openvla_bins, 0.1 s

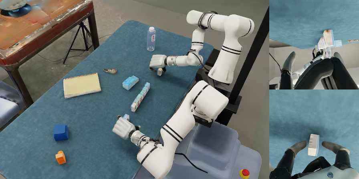R 154 -113 1521, 22 40 89, -93 -20 32, 35, tips 19 98 120, 11 131 138, -7 84 84, -21 82 75, -38 86 70. L -22 172 1225, 37 -30 88, -89 -40 23, 88, tips 27 73 139, 35 149 143, 37 80 84, 47 79 68, 61 80 57. Camera 1093, -1 -67 -75

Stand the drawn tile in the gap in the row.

127 129 127 103 117 134 101 128 128 128 128 128 128 128 128 128 128 128 128 128 128 128 129 130 128 129 128 129 254 128 128 128 128 128 128 128 128 128 128 128 128 128 128 128
